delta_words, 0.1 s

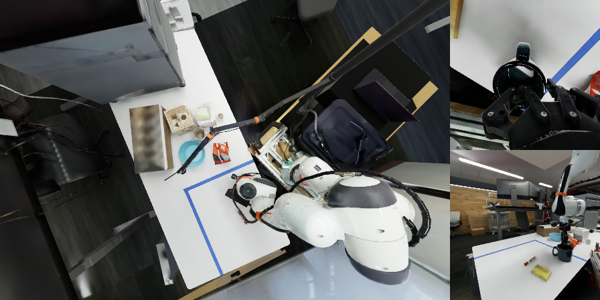R 99 992 -150, 2 100 -1, -87 2 50, 40. Camera 1081, 0 100 4, 100 0 0

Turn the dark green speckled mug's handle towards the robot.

R left 6 down 7 away 7 tipaway 1 tipleft 1 close 13
